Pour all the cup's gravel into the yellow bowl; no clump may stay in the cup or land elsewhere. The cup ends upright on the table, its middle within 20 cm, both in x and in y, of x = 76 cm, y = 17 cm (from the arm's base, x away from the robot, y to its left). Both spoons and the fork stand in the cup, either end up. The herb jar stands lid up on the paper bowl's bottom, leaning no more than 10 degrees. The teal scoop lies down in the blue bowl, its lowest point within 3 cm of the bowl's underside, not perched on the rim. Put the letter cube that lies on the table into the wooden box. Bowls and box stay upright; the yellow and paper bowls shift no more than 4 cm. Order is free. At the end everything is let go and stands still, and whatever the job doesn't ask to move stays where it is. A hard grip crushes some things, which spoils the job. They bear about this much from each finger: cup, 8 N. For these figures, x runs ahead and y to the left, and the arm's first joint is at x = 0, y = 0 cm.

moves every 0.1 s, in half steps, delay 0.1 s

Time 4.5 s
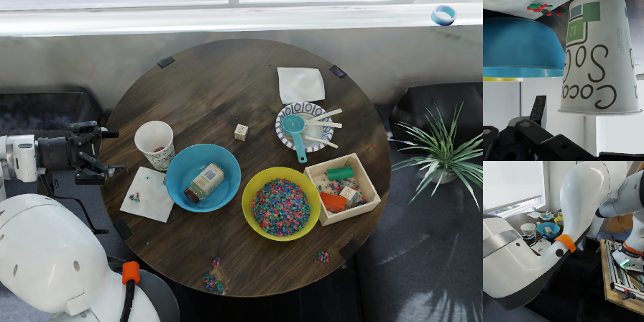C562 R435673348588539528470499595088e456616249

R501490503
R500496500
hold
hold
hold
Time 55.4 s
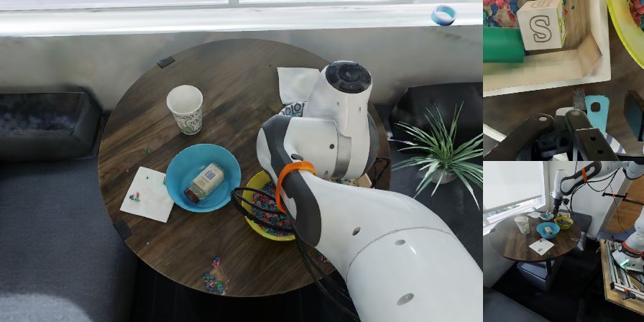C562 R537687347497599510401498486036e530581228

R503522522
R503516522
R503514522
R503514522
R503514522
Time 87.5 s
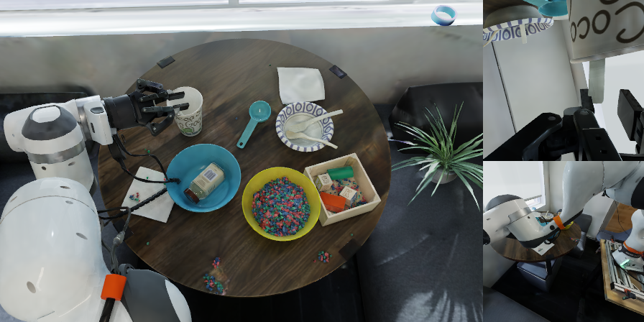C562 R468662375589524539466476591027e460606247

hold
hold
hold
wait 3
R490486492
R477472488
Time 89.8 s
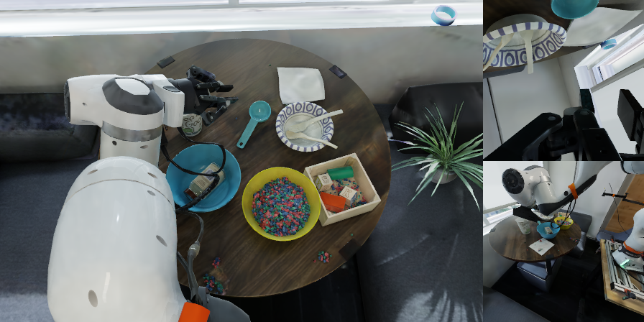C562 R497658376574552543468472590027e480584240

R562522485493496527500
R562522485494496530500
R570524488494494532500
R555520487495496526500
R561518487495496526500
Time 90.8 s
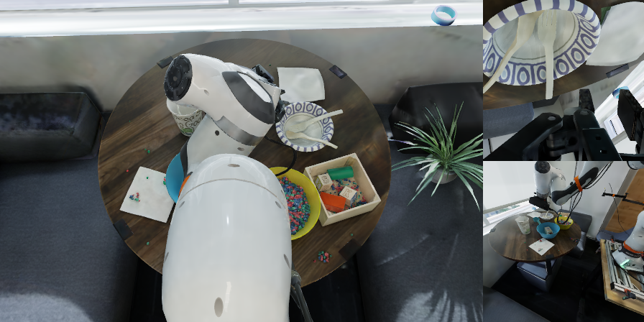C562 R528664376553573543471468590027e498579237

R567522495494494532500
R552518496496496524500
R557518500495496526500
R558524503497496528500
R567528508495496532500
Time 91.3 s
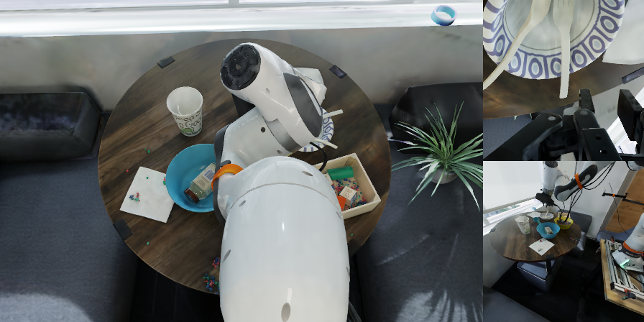C562 R540665375542581541472468591027e505579236

R556524510498496525500
R556522517499496523500
R545522522499498523500
R540522524499498523500
R540520524499498521500
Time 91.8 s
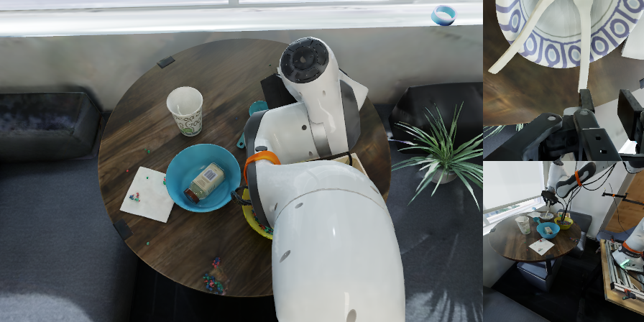C562 R553667374529587540474467591027e513581236

R535518520498500518500
R525516519499500516500
R518516517497502514500
R513516513497502514500
R513516511497502514500
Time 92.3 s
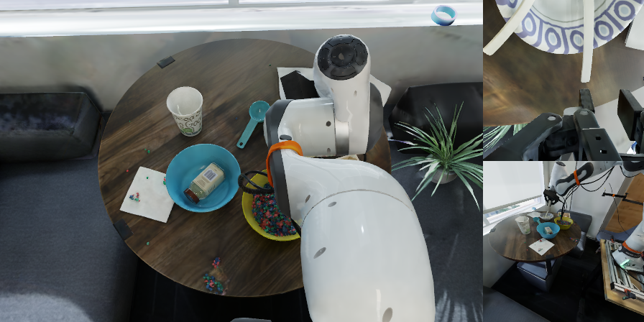C562 R558668375524588541474465590027e518584237

R513514511497502514500
R518514510496502513500
R514514509496502513500
R509512510496502511500
R503512510496502511500
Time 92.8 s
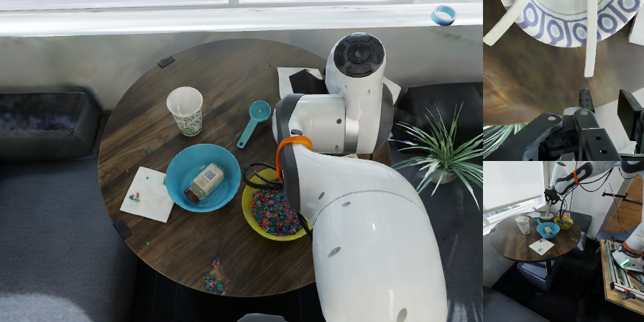C562 R561669376521589541474465590027e520585238

R499512508497504509500
R496512507497504509500
R496512507497504509500
R496512507497504509500
R499510508499502508500
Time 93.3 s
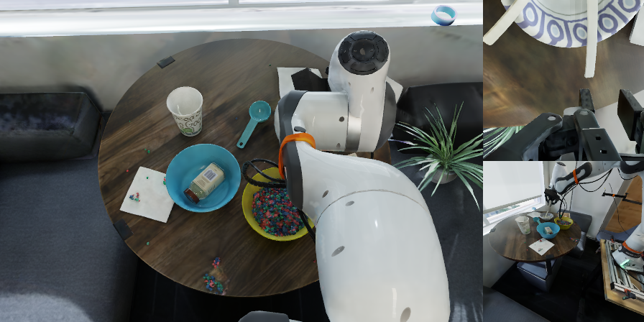C562 R561669376519590539476465591027e521586238

R503506505
R503504503
hold
hold
R496498499
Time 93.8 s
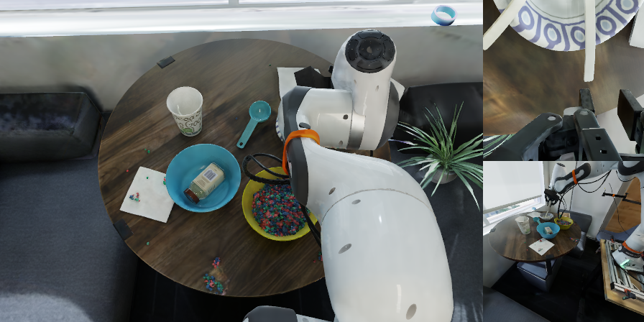C562 R562671377517590539477465591027e522588239

R497498497
hold
R499498496
R499498496
R499498496
R499498496
R506516502499502497510
R510534508499502497510
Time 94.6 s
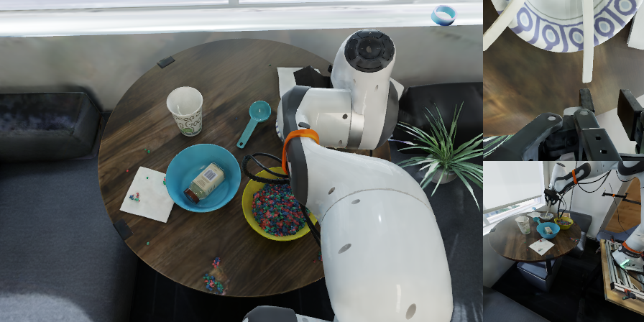C562 R562670377517590540477465591027e522588239

R515556518499502497508
R519570525
R521564532
R519556538
R518544540506502496500
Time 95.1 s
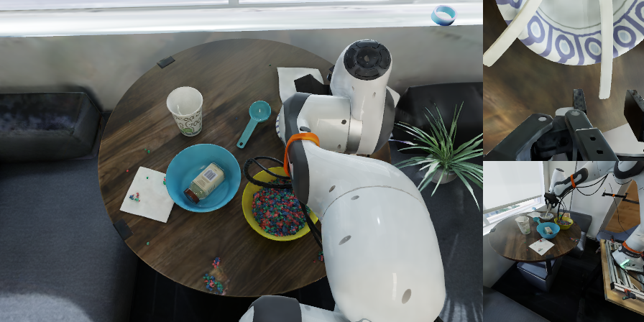C562 R563679377516592537478467592037e523592242

R517534537506502494500
R518528535506502494500
R516524533506500494500
R515522530506500494500
R514520528504500493500
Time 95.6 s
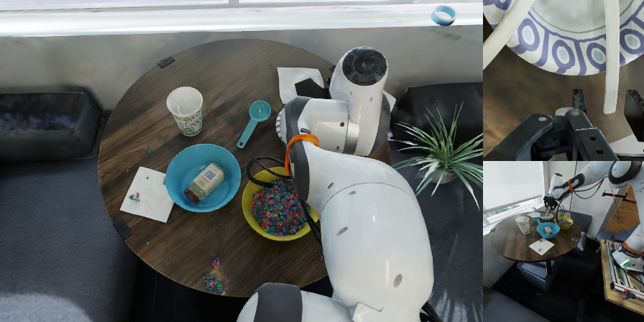C562 R564685380515592537479466592037e525597245

R514520528504500493500
R514518526504500493500
R513514523504500493500
R512510521504500493500
R511506518504500493500
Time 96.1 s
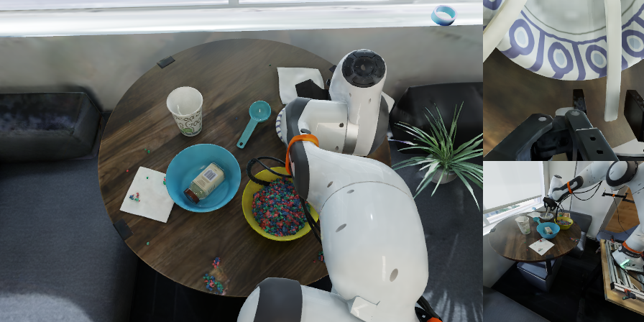C562 R564688382515592537479466592037e525600247

R511504518504500493500
R508504515504500495500
R507504511
R504504506
R504502501
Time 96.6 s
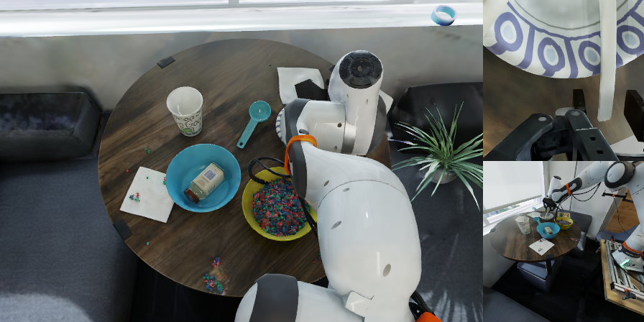C562 R565689384517590539477465591037e525602248

hold
hold
R499498497
R499498497
R499498497
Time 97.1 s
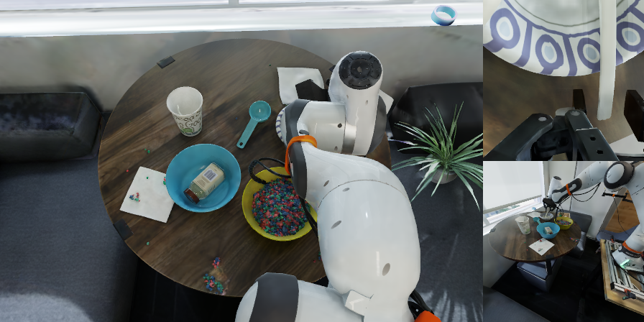C562 R566689385518590539478465591037e525602248

R499498497
R499498497
R499498497
R499498497
R499498497498500499464
R499498497498500499464
R499498497500500500467
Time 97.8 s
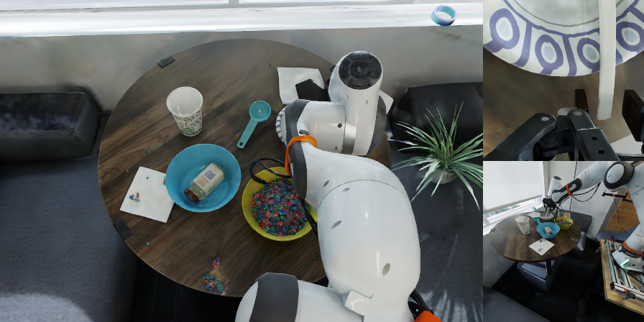C562 R566689385518590539478465591029e525602248

R499500496500500500476
R499500496500500500486
R499500496500500500491
R499500496500500500491
R499500496500500500491
R499500496
R499500496
R499500496
R499500496
R499480497
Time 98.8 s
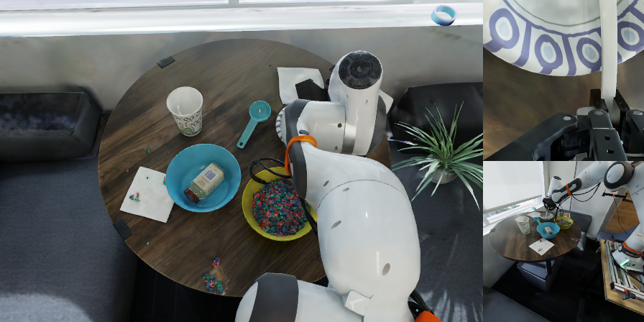C562 R566689385518590539478465591010e525602248

R499462497
R499430497
R497406495
R496410492
R494422494
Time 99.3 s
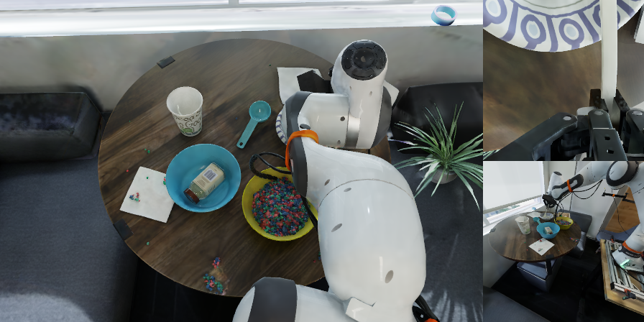C562 R567679385520589541478463590010e524599247

R491454495494498504491
R490482499496498507491
R489500502496498507491
R488508504497498508491
R489508507497498508491
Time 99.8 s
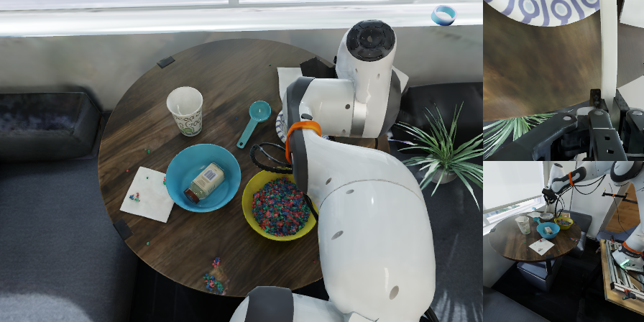C562 R567670383521589540478465591010e523594244

R489506507497496508491
R491504508498496506491
R494502511
R501502511
R503502510
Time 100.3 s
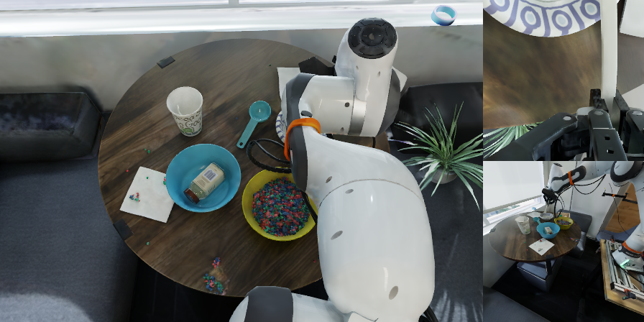C562 R565671383518590539478465591010e522595244

R504504506
R503502503
hold
hold
hold
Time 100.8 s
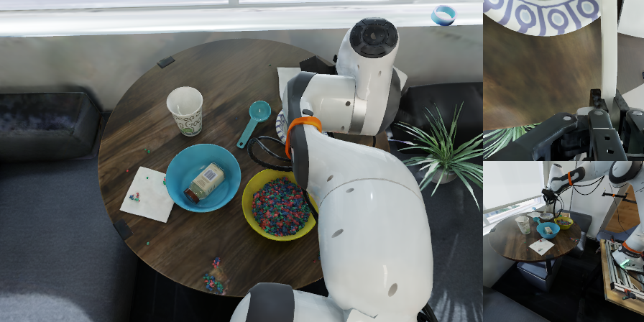C562 R566671384518590539478465591010e523596245

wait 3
R488484498
R477468499
R449438500499500496491
R427414498501500492491
R410412497499498483491
R408422492499500477491
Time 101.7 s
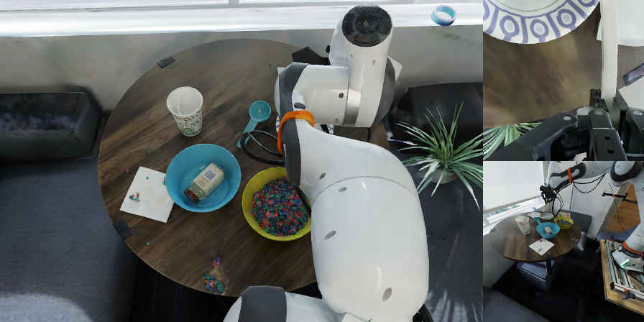C562 R559664387517590541476464590010e520594245

R414438486500500470491
R446464480500502475491
R449472476500502470491
R449472476501500466491
R439466479502500463491
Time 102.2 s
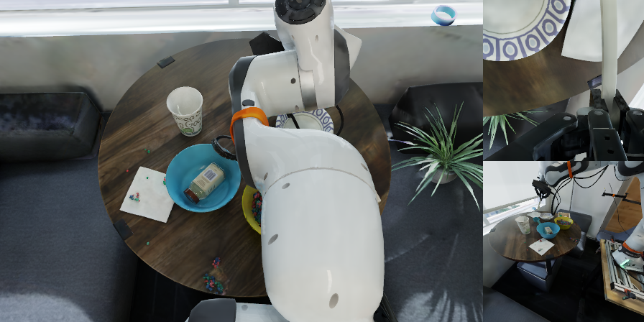C562 R543654389527587542467467589010e511588243

R424462481505498461491
R420458481505498461491
R424458481505496461491
R427458479505496461491
R426460481507496460491
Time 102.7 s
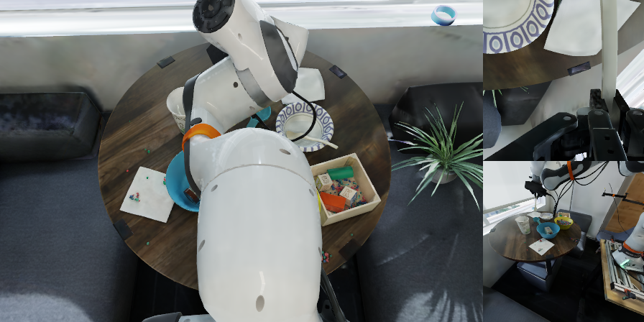C562 R527648390543578545457474586010e501584242

R428462482507496462491
R425464483507496462491
R423462484507496462491
R427464486507496462491
R424464489507494460491
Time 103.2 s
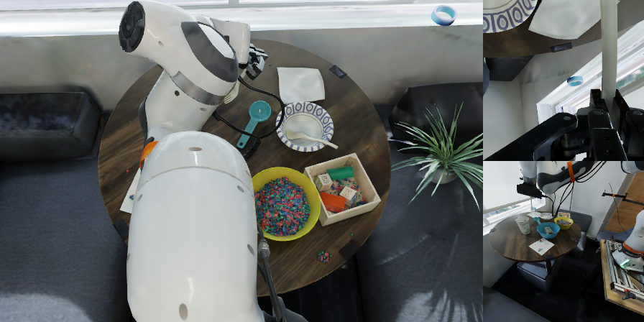C562 R511642389557566549448483584010e491583241

R422462493507494460491
R425464498508492463491
R422466501509492461491
R418468506509492461491
R421472509509492461491
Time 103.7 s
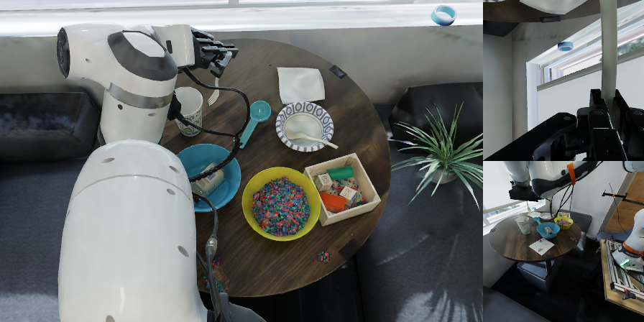C562 R494636388569550553441496581010e481584240

R415472515511492461491
R411470519512490460491
R417470520511490461491
R420476519510490463491
R421482520512492466491
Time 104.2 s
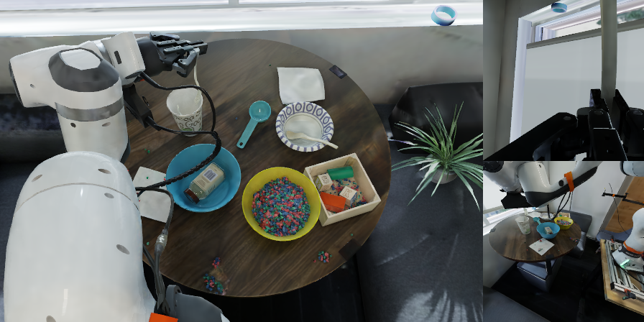C562 R480633388574535557437506578010e473587240

R437506519510492470491
R449526519508492475491
R468554519508494484491
R483570518508496488491
R490556516509496492491
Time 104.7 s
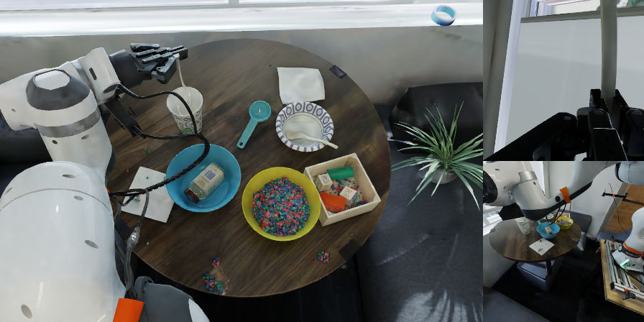C562 R470639388576525560436514576010e467593243

R491558514509496492491
R489554513510496495491
R488548511510496495491
R486544510508494494491
R485538512508494494491
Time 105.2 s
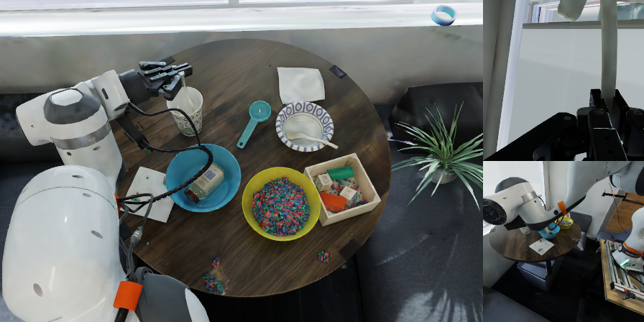C562 R471653389577523559437514577010e465599246

R485530512508494494491
R485522512508494494491
R485510512508494496490
R487506513508494496490
R487506513508494496491
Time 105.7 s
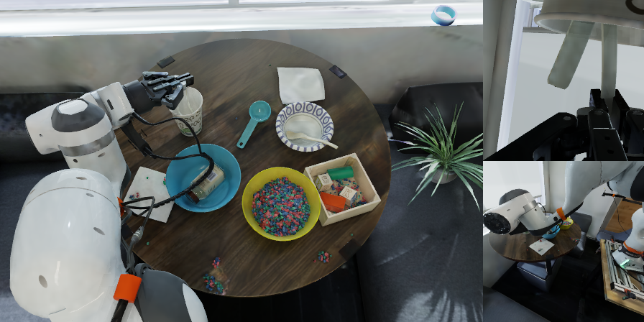C562 R471659389578523559438515577010e464601247

R487508513508494496491
R487512513508492496490
R485514512508492496490
R485508514508492496490
R485502514508492496490
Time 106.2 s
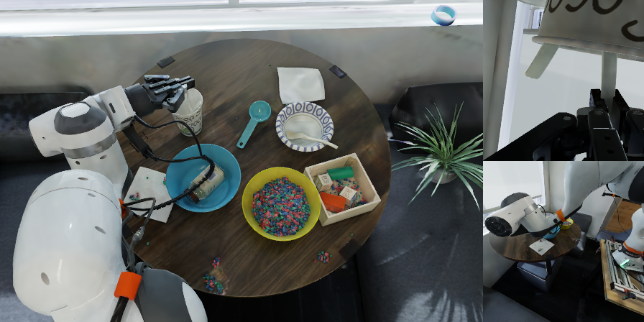C562 R471662388578523558438515577010e464602247

R485496514508492496490
R485492514508492496490
R485492514508492496491
R485492514508492496490
R485496512505494497490
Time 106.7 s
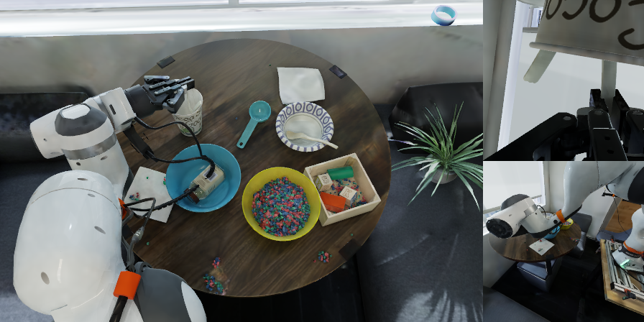C562 R471662389578522559437514577010e464603248

R490500509504494499491
R496502507
R501500504
hold
hold
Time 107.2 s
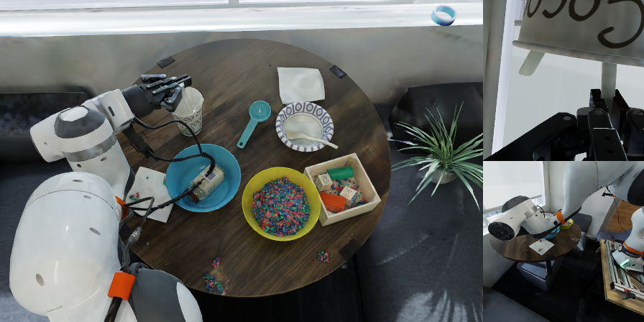C562 R469662390576519562435513575010e463604247

hold
hold
R501500498498502499516
R501500498498502499516
R501500498498502499516
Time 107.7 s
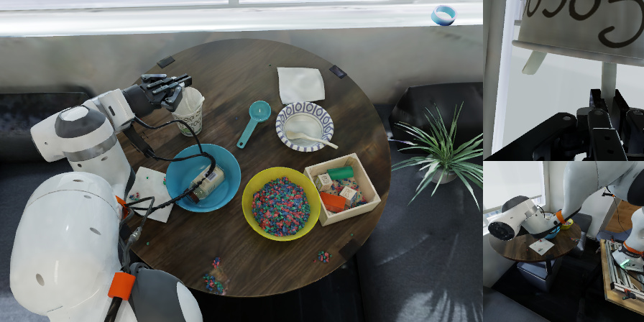C562 R469662390576519562435513575014e463604248

R501500498498502499508
hold
hold
hold
hold
hold
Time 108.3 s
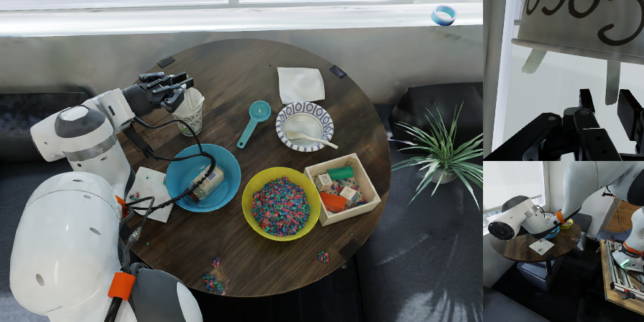C562 R469661391576519562435513575026e463604248

R501502496
R501504496
R489490488
R479476480
R480466472500502506500
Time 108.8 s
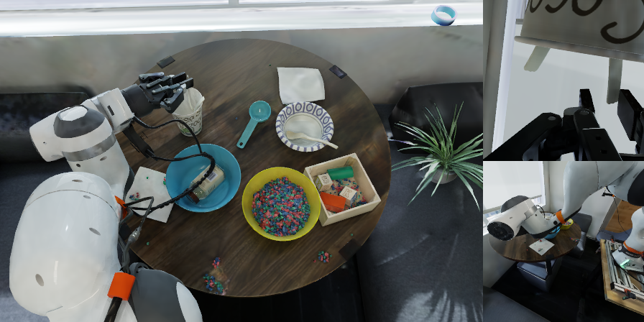C562 R468661390577519561436514576026e463603247

R484460465501504511500
R513468460499512521500
R543480455499518529500
R571494452498522537500
R588506452500526544500
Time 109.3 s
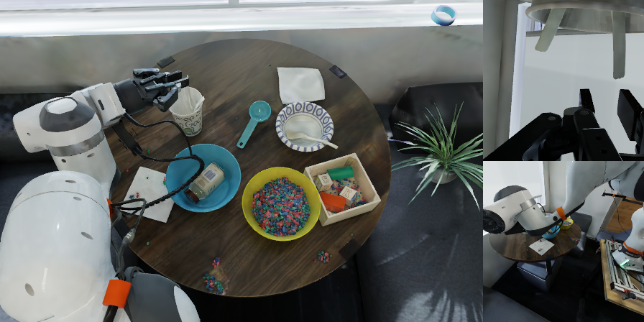C562 R469656387578526557440507580026e464600246

R597510450500526549500
R594514452502526551500
R590516452504526552500
R586516451505526553500
R584516450505526553500
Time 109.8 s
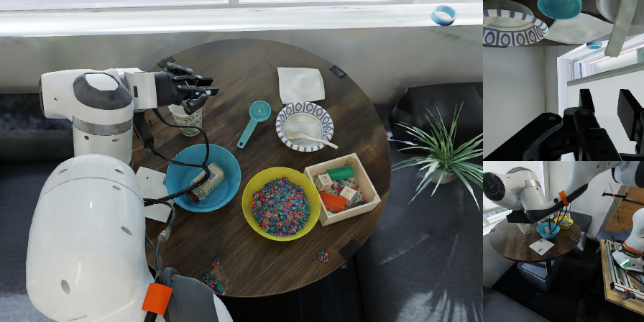C562 R486658381578548541456494590026e473593245

R584516450506526551500
R582514450506526551500
R582514450508528551500
R580514451508528551500
R580514451508528551500
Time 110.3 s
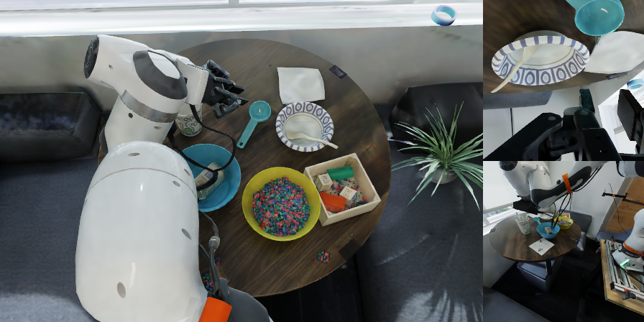C562 R505661375565571527480482596026e485586243

R580514451506528551500
R580514451504528550500
R580512451505528548500
R579510453505528548500
R579510455507528549500
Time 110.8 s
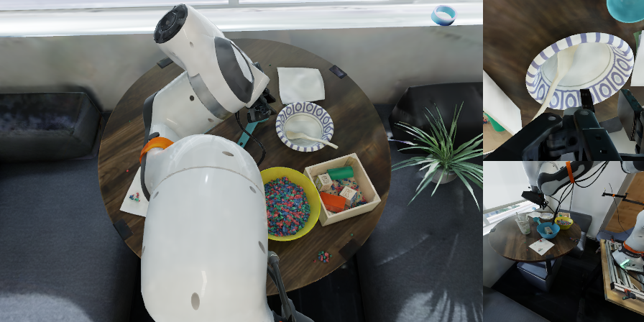C562 R520664370547587518503479598026e494583241

R579510455507528549500
R579510455505528546500
R579508455505530546500
R578508457505530546500
R579508459505530546500
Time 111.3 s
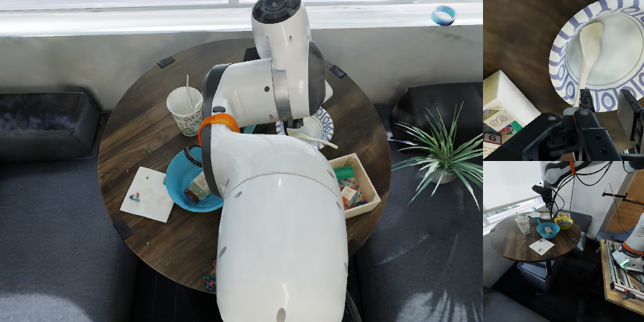C562 R536666364522597512526482595026e505582238

R581506460504532546500
R576504462502530543500
R554502472502524532500
R544504481501520528500
R534506486500518525500
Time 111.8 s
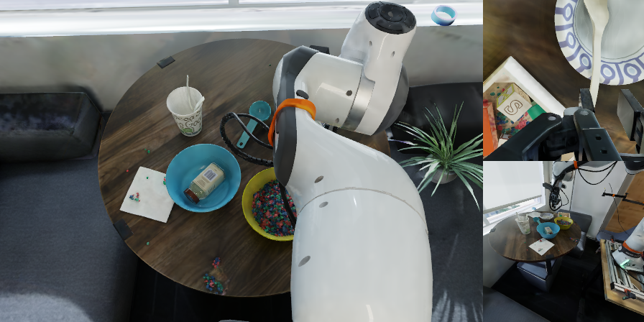C562 R552667357496599514546490588026e515582236

R534508488499518523500
R535506491499516521500
R530506491499514516500
R525504494499512515500
R522502493498512512500
